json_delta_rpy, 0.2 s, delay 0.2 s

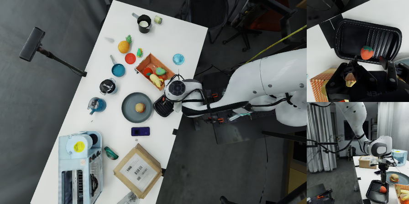R 544 -139 95, -1 0 -100, 76 66 -1, 68. Camera 668 -52 886, -2 -10 -99, -98 18 0

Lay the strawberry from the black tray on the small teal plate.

{"arm": {"position": {"x": -0.1, "y": 0.3, "z": -0.4}}}
